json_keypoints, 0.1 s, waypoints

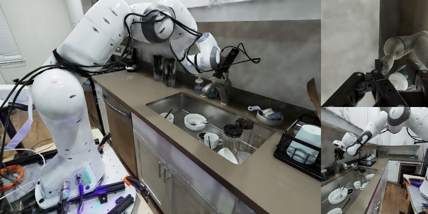R 892 50 226, 74 1 -67, -67 -1 -74, 43. Camera -10 -498 513, 52 72 -47, 81 -59 -2
{"arm": {"points": [803.0, 48.9, 306.7, 912.9, 50.8, 249.2, 870.2, 50.0, 202.4]}}

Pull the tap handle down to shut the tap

{"arm": {"points": [783.5, 49.6, 284.0, 889.5, 51.4, 219.5, 844.2, 50.8, 175.8]}}
